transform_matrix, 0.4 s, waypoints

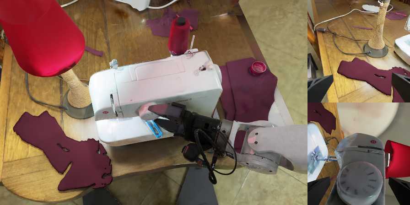R 328 -45 248, 52 84 -17, 4 18 98, 79. L 259 412 274, 75 -33 -57, -39 -92 1, 90. Camera 106 3 796, 42 -8 -91, -18 -98 0
right matrix: -0.852 0.036 0.522 0.328 0.520 0.180 0.835 -0.045 -0.064 0.983 -0.172 0.248; gripper: 0.079
left matrix: 0.525 -0.392 0.755 0.259 -0.216 -0.920 -0.328 0.412 0.823 0.009 -0.568 0.274; gripper: 0.090

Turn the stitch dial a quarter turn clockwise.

right matrix: -0.854 0.033 0.519 0.334 0.516 0.182 0.837 -0.035 -0.066 0.983 -0.173 0.246
